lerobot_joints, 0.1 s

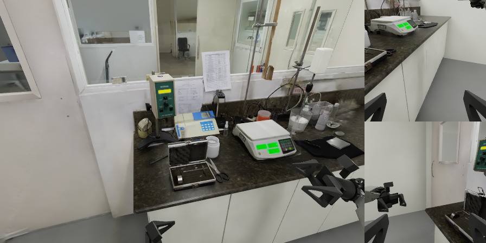R joints -10 -34 -6 87 -45 -10 85, 559 -304 274, 15 97 21, 99 -15 0, 89. L joints -15 22 -9 -116 15 11 40, 466 69 119, 56 -83 -8, -83 -56 0, 89. Torso joints -192. Base. Camera 150 59 689, 88 0 -48, 0 -100 0
{"right_j1.pos": -10.2, "right_j2.pos": -34.2, "right_j3.pos": -5.9, "right_j4.pos": 87.3, "right_j5.pos": -44.8, "right_j6.pos": -10.3, "right_j7.pos": 85.5, "right_grip.pos": 99, "left_j1.pos": -15.1, "left_j2.pos": 21.6, "left_j3.pos": -8.7, "left_j4.pos": -116.1, "left_j5.pos": 15.0, "left_j6.pos": 10.5, "left_j7.pos": 39.7, "left_grip.pos": 99, "t1.pos": -191.9, "forward.pos": 0.0, "left.pos": 0.0, "turn_left.pos": 0.0}

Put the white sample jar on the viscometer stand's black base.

{"right_j1.pos": -10.2, "right_j2.pos": -34.2, "right_j3.pos": -5.9, "right_j4.pos": 87.3, "right_j5.pos": -44.8, "right_j6.pos": -10.4, "right_j7.pos": 85.5, "right_grip.pos": 99, "left_j1.pos": -15.1, "left_j2.pos": 21.6, "left_j3.pos": -8.7, "left_j4.pos": -116.1, "left_j5.pos": 15.0, "left_j6.pos": 10.5, "left_j7.pos": 39.7, "left_grip.pos": 99, "t1.pos": -191.9, "forward.pos": 6.4, "left.pos": 7.0, "turn_left.pos": -0.3}
